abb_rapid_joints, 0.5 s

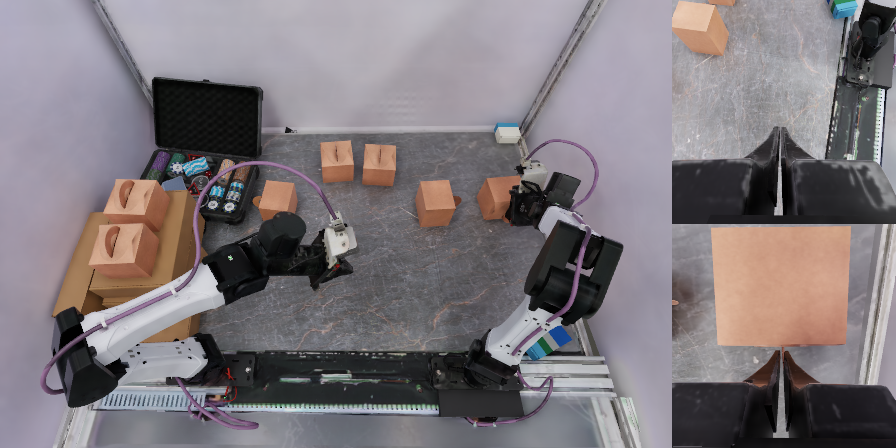R joints -27 103 60 -7 -22 -25, 405 -451 62, 70 7 -71, 10 -99 0, 4. L joints -55 65 55 -18 20 11, 164 -13 239, 20 -87 -46, -97 -22 0, 0. Camera -139 -8 952, 50 3 -87, 2 -100 -2
T_ROB_R: MoveAbsJ [-27.2,103.0,60.4,-7.4,-21.9,-24.6], vmax, fine, tool0;
T_ROB_R: g_MoveTo 4.1;
T_ROB_L: MoveAbsJ [-54.9,65.5,54.9,-17.9,19.5,11.0], vmax, fine, tool0;
T_ROB_L: g_MoveTo 0.0;

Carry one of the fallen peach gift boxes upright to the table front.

T_ROB_R: MoveAbsJ [-26.8,99.7,66.7,-18.2,-21.5,-24.0], vmax, fine, tool0;
T_ROB_R: g_MoveTo 0.0;
